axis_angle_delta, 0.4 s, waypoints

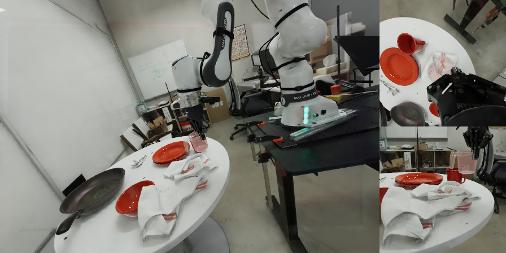R 444 82 164, 4 -10 -99, -62 77 -10, 4. Camera 354 685 428, 20 -93 -30, -95 -11 -30

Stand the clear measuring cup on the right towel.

position: -0.2 1.1 -1.4; rotation: 0.28 -0.36 0.89 3.8; gripper: 0.0
